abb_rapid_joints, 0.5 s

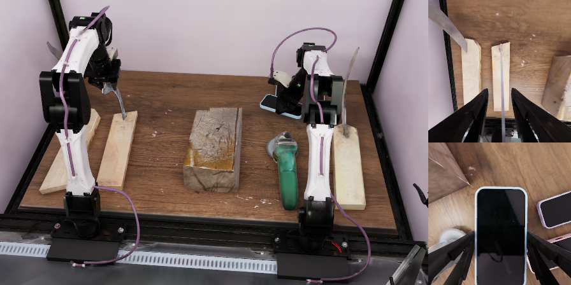R joints 0 138 127 -70 -22 -64, 505 -242 86, 15 36 -92, 91 -41 -2, 75. L joints 1 104 108 -80 1 -3, 379 311 226, 24 0 -97, 6 -100 1, 35. Camera -668 -92 1045, 71 5 -70, 8 -100 0
T_ROB_R: MoveAbsJ [0.2,138.0,126.6,-69.6,-21.6,-63.6], vmax, fine, tool0;
T_ROB_R: g_MoveTo 75.0;
T_ROB_L: MoveAbsJ [0.9,103.8,107.6,-80.0,0.5,-2.8], vmax, fine, tool0;
T_ROB_L: g_MoveTo 35.2;

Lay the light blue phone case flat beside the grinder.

T_ROB_R: MoveAbsJ [0.4,135.6,111.8,-52.3,-22.3,-58.5], vmax, fine, tool0;
T_ROB_R: g_MoveTo 33.8;
T_ROB_L: MoveAbsJ [-0.3,83.2,84.7,-56.5,-1.3,-3.5], vmax, fine, tool0;
T_ROB_L: g_MoveTo 36.4;
